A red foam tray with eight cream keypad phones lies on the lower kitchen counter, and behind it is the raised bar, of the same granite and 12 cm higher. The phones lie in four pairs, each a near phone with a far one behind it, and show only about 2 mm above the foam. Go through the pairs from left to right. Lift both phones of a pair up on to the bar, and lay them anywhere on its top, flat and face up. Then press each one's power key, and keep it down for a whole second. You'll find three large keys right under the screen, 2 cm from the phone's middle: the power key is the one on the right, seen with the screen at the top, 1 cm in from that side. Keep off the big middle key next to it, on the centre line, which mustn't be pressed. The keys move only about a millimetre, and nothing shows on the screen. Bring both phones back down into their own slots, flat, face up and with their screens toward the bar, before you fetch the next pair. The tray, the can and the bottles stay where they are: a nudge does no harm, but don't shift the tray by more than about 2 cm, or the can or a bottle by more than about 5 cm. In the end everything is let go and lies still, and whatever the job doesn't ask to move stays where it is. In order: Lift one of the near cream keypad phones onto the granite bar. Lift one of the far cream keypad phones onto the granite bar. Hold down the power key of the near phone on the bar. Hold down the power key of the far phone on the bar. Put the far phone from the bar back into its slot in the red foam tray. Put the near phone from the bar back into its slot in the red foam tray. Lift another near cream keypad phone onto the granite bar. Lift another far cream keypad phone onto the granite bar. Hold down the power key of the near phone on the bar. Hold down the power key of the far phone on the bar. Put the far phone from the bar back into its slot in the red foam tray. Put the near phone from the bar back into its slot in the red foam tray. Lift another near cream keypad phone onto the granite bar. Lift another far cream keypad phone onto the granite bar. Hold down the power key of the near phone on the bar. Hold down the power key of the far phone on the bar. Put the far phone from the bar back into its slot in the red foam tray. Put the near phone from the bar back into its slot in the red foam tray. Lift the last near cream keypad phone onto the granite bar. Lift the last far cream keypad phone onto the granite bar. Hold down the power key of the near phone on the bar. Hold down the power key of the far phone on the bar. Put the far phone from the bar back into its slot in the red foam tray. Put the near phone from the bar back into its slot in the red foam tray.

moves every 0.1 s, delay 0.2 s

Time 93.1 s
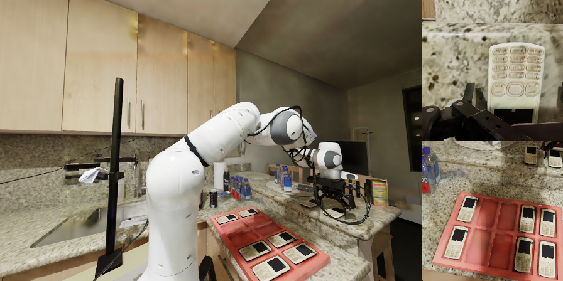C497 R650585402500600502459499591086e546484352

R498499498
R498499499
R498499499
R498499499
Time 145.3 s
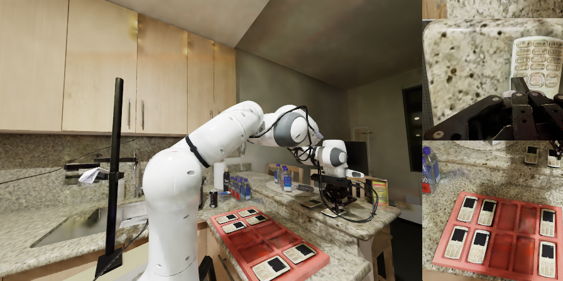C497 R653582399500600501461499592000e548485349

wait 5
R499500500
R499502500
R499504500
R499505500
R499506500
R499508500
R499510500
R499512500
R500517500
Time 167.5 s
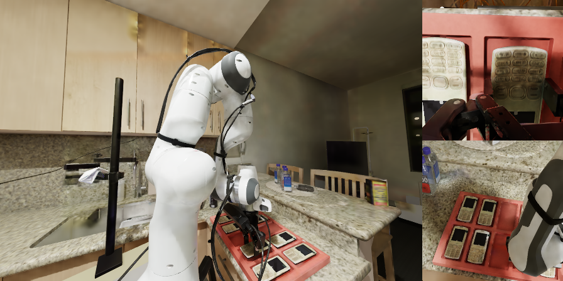C497 R539608379503600502460500591055e508442350

R498509501
R499508501
R499508501
R499508501
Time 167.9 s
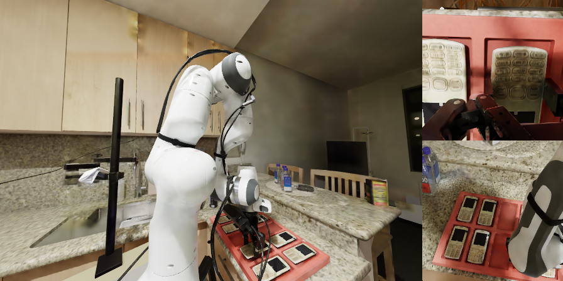C497 R538608379502600502459500591055e508443350

R500507501
R501506501
R502503502
R503501502
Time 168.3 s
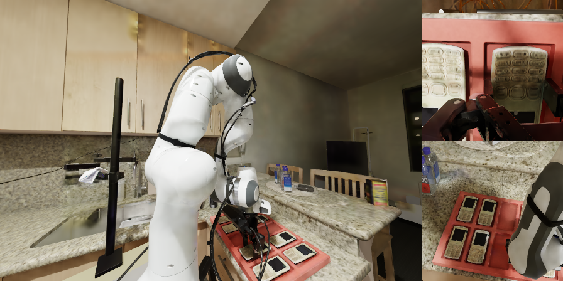C497 R538609379502600502460499591055e509444351

R503500502
R502499501
hold
hold
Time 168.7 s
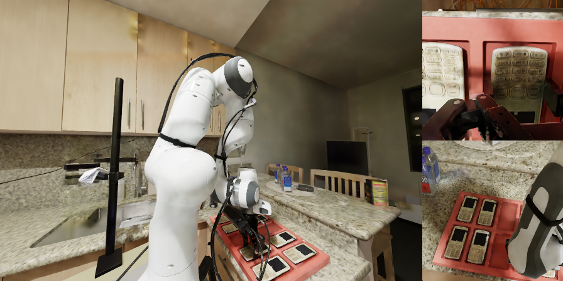C497 R538610379502600501460499592055e510444352

hold
hold
R499498500500500501531
R499497500500500501531
R499486499500500501531
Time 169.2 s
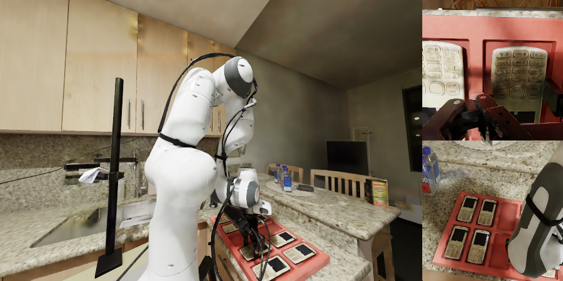C497 R538610379502600502460499592055e510444352

R499474499500500500522
R508468477499501501513
R516464455
R518476440
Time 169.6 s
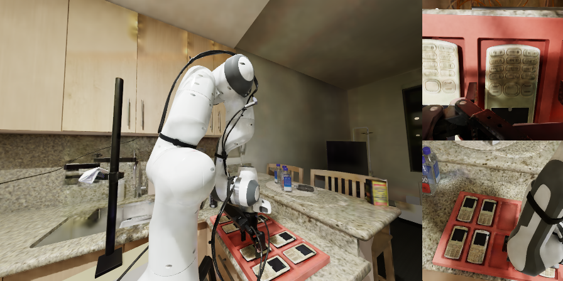C497 R538608381501600502460498592084e509443349

R515489435498501501500
R506504449
R500514466
R497518482
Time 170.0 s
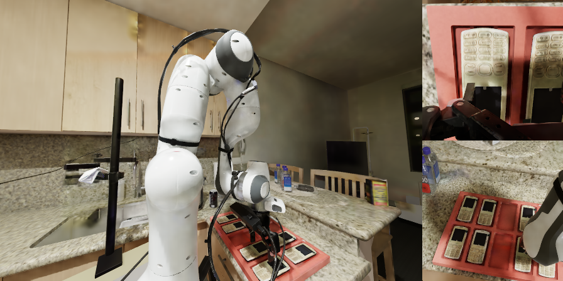C497 R545603369501600502462499592086e506439338

R495520492
R494519498
R496517500
R499514501
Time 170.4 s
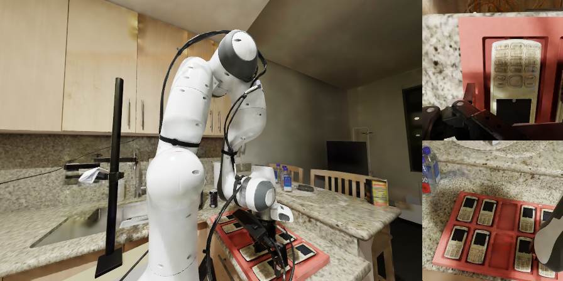C497 R546606361500600500463500593086e510440338

R501511501
R501508501
R501506500
R500504500
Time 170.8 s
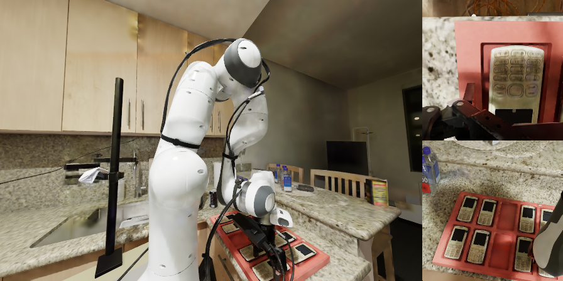C497 R545610361500600500462500592086e514443341

R500503500
R500502500
R500502500
R500502500
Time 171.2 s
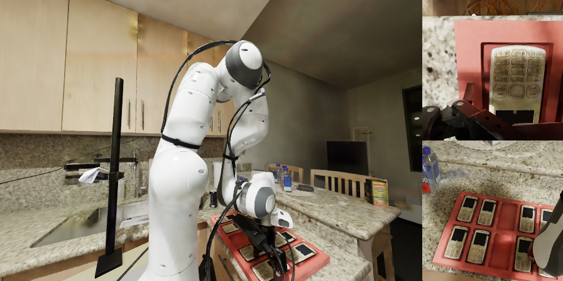C497 R545610361500600500462500592086e515444342

hold
hold
hold
hold
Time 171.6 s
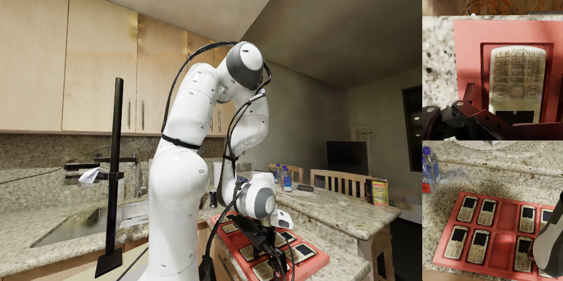C497 R545611361500600501462499592086e515444342

hold
hold
R500500500500500500484
R500500500500500500484
R500500500500500500481
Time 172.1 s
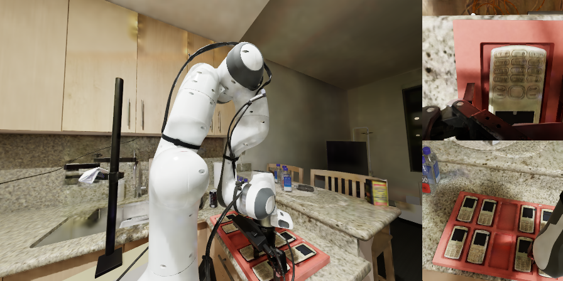C497 R545611361500600501462499592086e515444342

R500500500500500500491
R500500500500500500491
R499499500
R499498499500500500493
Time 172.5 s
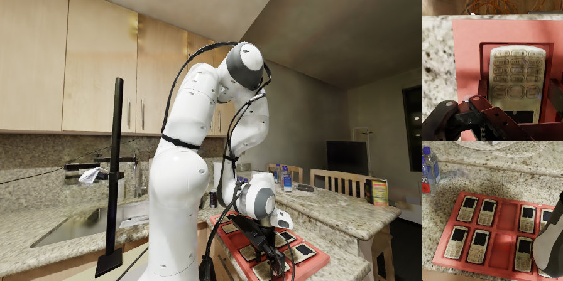C497 R545611361500600501462499592064e515444342

R499499498
R499499498500501500491
R499500496499501501495
R499500496499501501484
